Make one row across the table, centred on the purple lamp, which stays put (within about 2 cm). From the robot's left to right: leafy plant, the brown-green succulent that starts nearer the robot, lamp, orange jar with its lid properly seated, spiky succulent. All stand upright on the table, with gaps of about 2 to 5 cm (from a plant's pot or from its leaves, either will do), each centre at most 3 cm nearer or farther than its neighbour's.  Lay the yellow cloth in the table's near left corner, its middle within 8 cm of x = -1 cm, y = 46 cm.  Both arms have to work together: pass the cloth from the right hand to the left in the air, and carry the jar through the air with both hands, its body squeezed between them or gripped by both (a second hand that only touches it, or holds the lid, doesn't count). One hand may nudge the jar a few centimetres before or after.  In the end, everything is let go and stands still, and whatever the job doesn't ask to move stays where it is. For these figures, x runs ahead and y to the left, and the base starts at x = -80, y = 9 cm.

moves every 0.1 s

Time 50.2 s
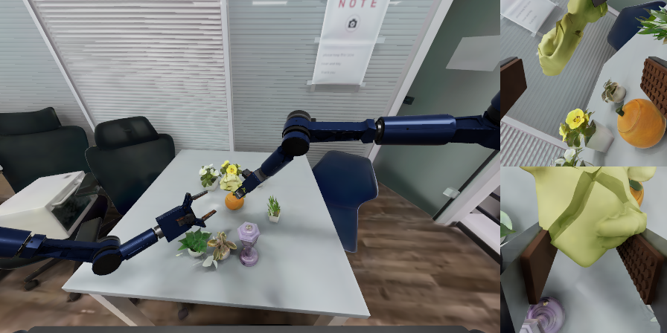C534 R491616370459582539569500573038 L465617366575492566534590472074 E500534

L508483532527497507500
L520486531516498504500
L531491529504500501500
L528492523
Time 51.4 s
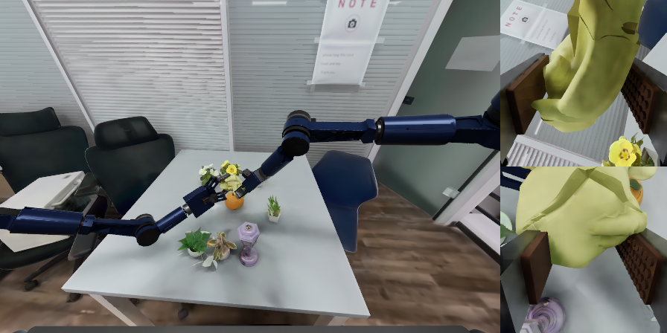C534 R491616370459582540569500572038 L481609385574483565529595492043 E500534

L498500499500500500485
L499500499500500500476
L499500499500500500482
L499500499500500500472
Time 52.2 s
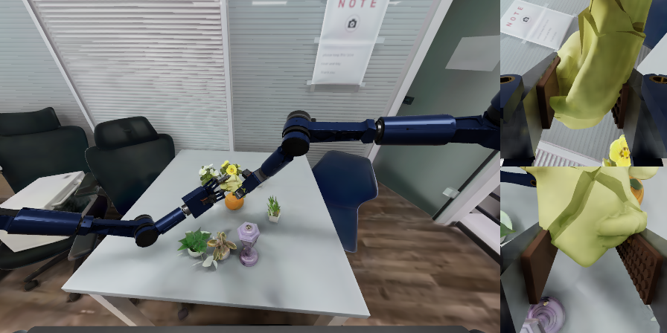C534 R491616370459582539569500573038 L480609384574482565530595492027 E500534

hold
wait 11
R500499500500501500530
R500499500500500500530
R500499500500500500525
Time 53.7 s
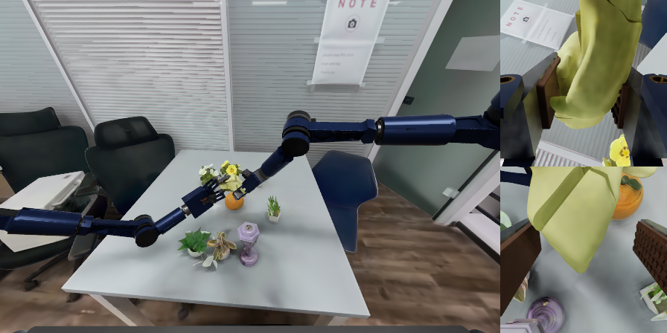C534 R491616370459582540569500572062 L480609384574482565530595492027 E500534

R501499500500501500507
R504491496
R508484492
R513475489 L491502498500498502490
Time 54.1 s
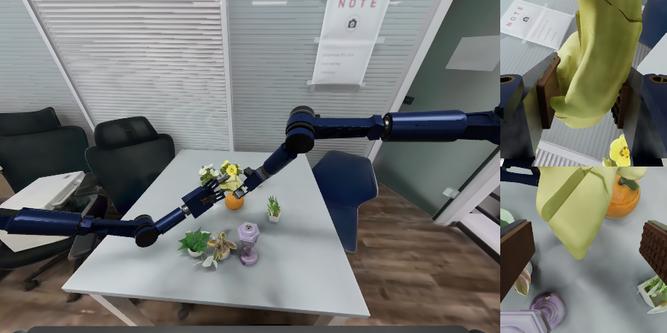C534 R493611368459582540569499572066 L480609384574483565529595492027 E500534

R516467486 L482505496499496504490
R518479497499498499500 L465510492497493508490
R519495509498495498500 L451514488496490511490
R527507520496493496500 L442518486494489512490
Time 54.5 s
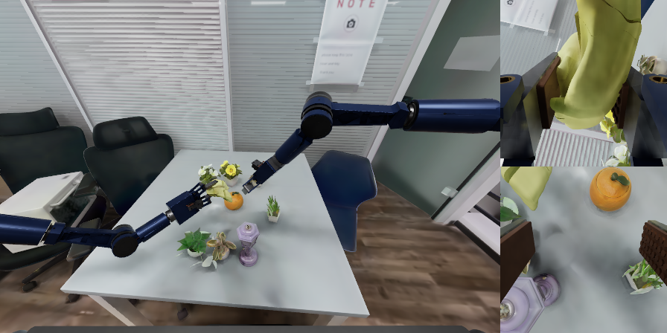C534 R501605368459584535564499577066 L463614380567495574517598491027 E500534

R534514528496491495500 L438519484493488513490
R538520534495491495500 L436519484493487513490
R540524536495490494500 L437520483492488513490
R539527538496490495500 L437521483491488513490
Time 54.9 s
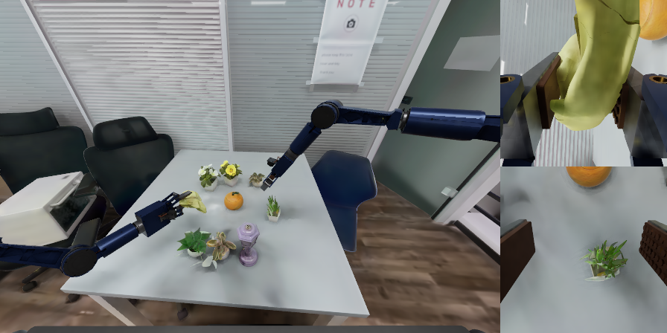C534 R518614383462589523550499587066 L436623372551516584500598481027 E500534

R539529539497491496500 L437520482490488513490
R536528536497492497500 L437520481489488513490
R532526533498492498500 L437520481489487513490
R523518524499495499500 L438521479489488512490
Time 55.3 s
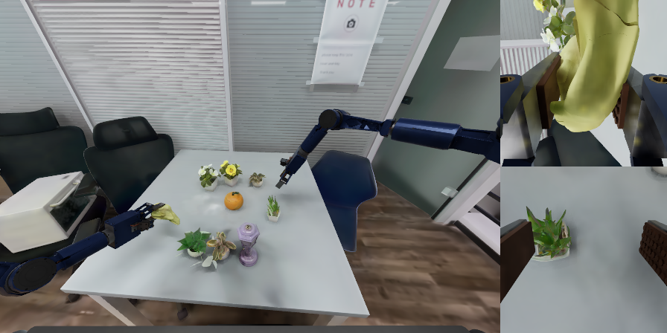C534 R533625398463592516538499593066 L409632364530539587487592464027 E500534

R515512514499497499500 L439521478488488511490
R507506506 L439521478487488510490
L440521478486488509490
L439521478486488509490
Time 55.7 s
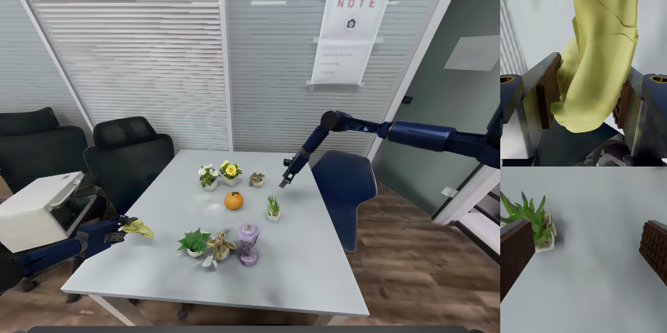C534 R536627401464592515535499594066 L383642354507559580482580442027 E500534

L440522477486488507490
L443524478487489506490
L446525478487490505490
L462525484490493502490
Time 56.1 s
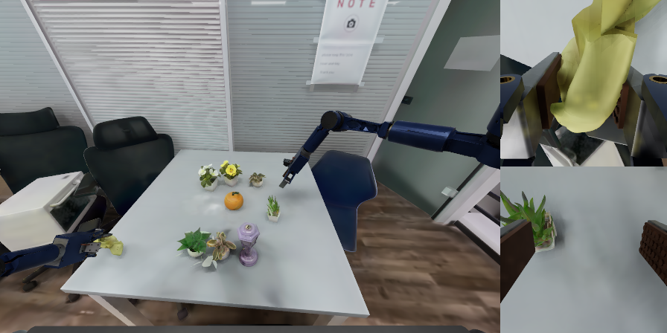C534 R536627401464592515535499594066 L360653345490574566487565425027 E500534

L477524492495495501490
L490523495498498501490
L499520498
L501511498499500500540
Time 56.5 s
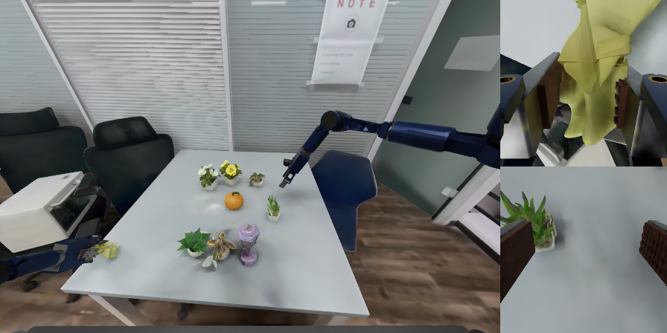C534 R536627401464592515535499594066 L355661343487576564489563423029 E500534

L502504498499500500540
L501501496500500500540
L501500494500500500524
L502500487500500500510
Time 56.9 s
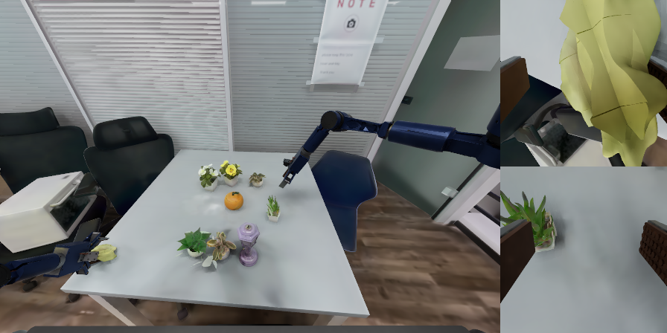C534 R536627401464592515535499594066 L356662341488576563489562423072 E500534

L504500482
L504500476
L505499471
L505494469
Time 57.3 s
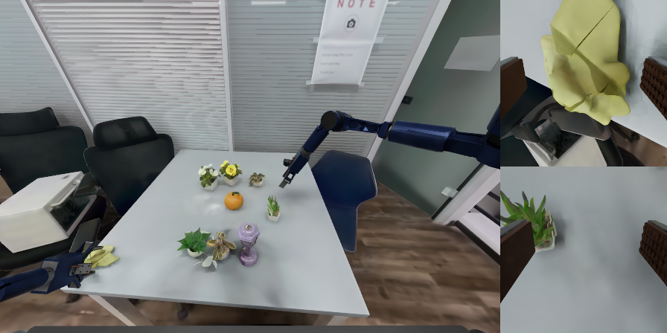C534 R536627401464592515535499594066 L359661330488576564489563423073 E500534

L505489469
L502483477
L501479484
L500487492
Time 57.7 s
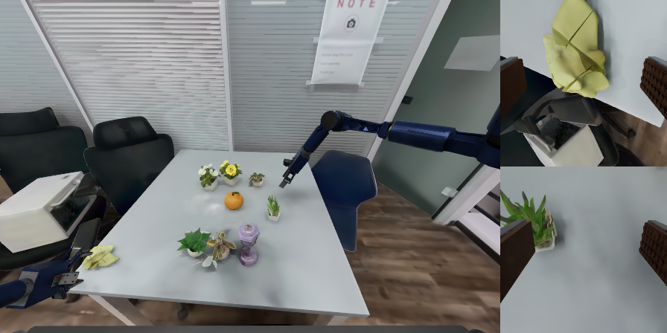C534 R536627401464592515535499594066 L360654322487576564490563423073 E500534

L498497498
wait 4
B500499506
B500498511
B500497515
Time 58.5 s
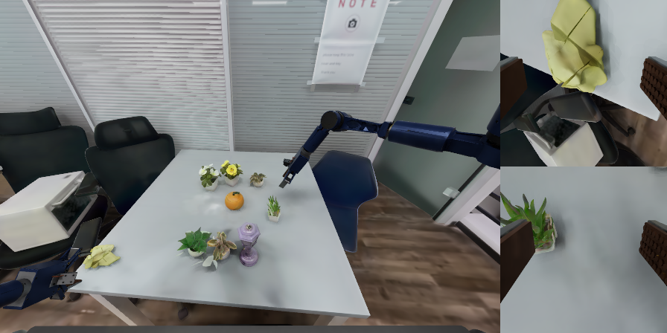C534 R536627401464592514535499594066 L360654321487576564489563423073 E500534

B501496518
B501495520
B501495520
B501495521
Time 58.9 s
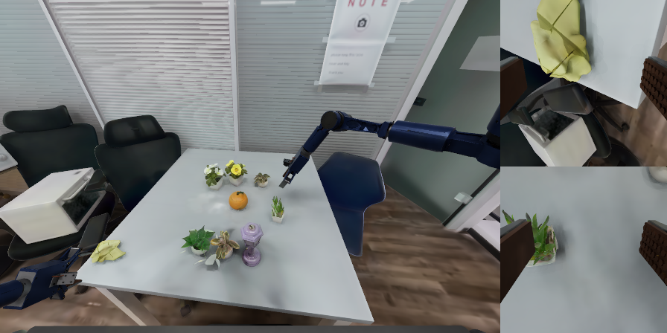C534 R536627401464592514535499594066 L360654321487576564490563423073 E500534

B501495521
B501495521
B501495520
B501495520
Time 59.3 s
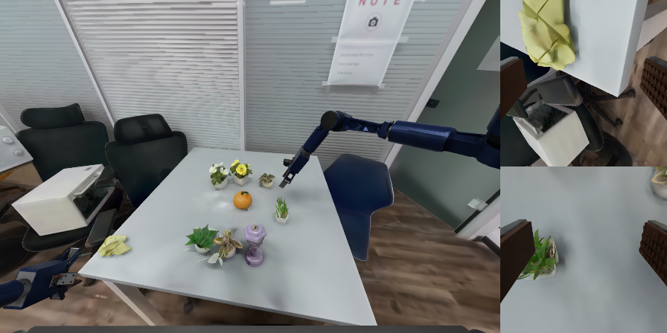C534 R536627401464592514535499594066 L360654321487576564490563423073 E500534

B501495520
B501495520
B501495520
B501495521
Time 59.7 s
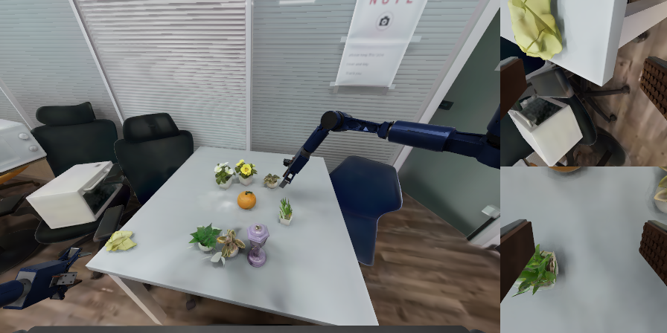C533 R539624402464592515536499593066 L362650324488576564488563423073 E500534

B501495521
B501495521
B501495521
B501495520
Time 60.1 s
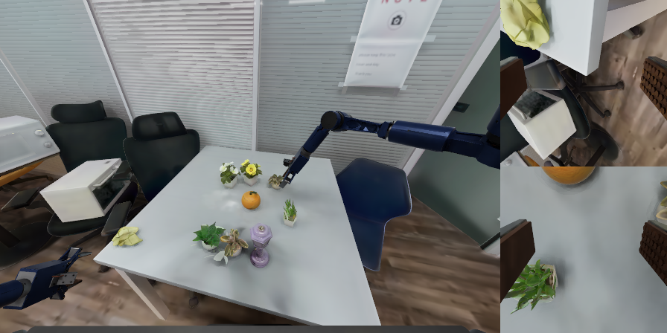C533 R539624402464592515536499593066 L362650324488576564488563423073 E500534

B501495520
B501495520
B501495520
B501495520
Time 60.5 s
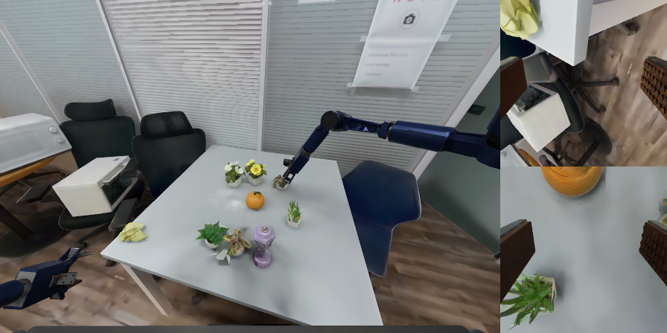C533 R539624402464592515536499593066 L362650324488576564488563423073 E500534

B501495521
B500495521
B500495521
B501495520
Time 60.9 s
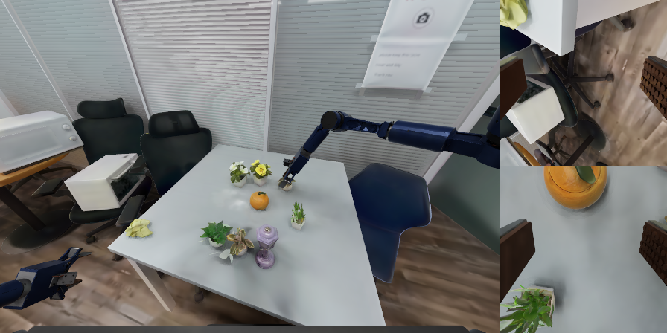C534 R535626407464592515535499594066 L358652327487576564489563423073 E500534

B501495520
B501495520
B501495520
B501495521
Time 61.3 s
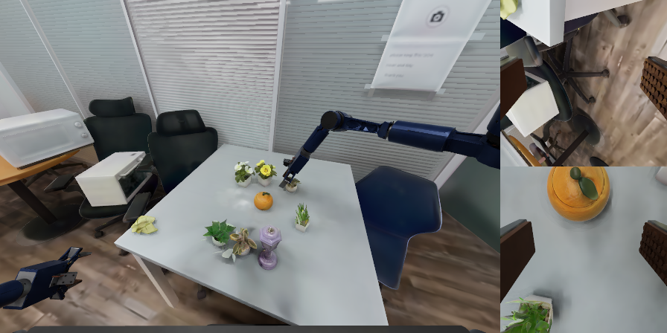C534 R535626407464592515535499594066 L359652327487576564489563423073 E500534

B501495521
B501495521
B500496515
B500497509
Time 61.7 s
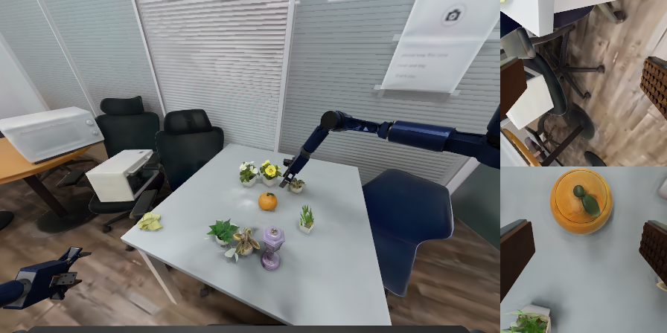C534 R535626407464592515535499593066 L359652327487576564489563423073 E500534

hold
hold
hold
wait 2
L509500506500500498492
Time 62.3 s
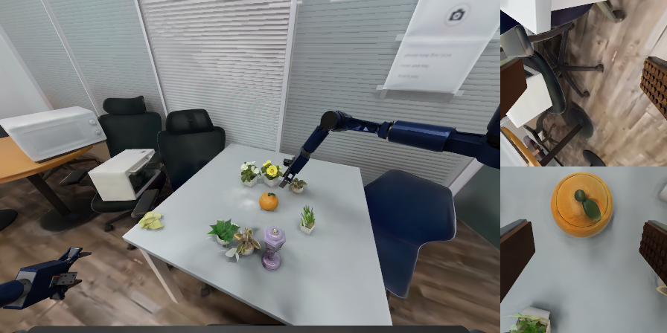C534 R536626407464592515536499593066 L359652328488576563489562423073 E500534

L517501512501500496492
L531501523502499492494
L544502530502498489500
L552500537502498487500
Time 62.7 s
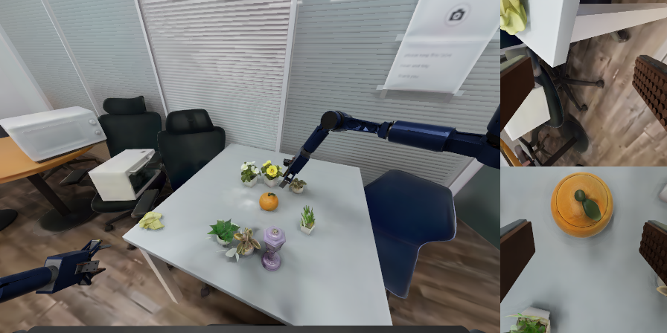C534 R536626407464592515536499593066 L373653338496576564499564424066 E500534

L556499540501499486500
L555496542501499486500
L554494542500499486500
L554492543499499487500
